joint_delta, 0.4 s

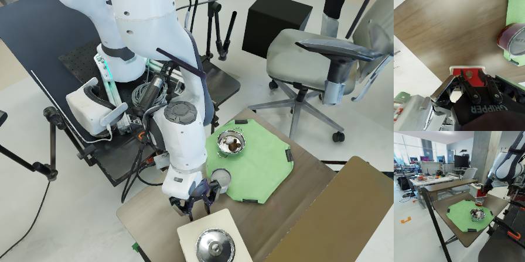R joints -8 38 -6 -127 -7 184 15, 590 -144 72, 31 -12 -94, 32 95 -1, 48. Camera 760 -299 810, -43 37 -82, 65 76 0

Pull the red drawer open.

R491543507540503514502501
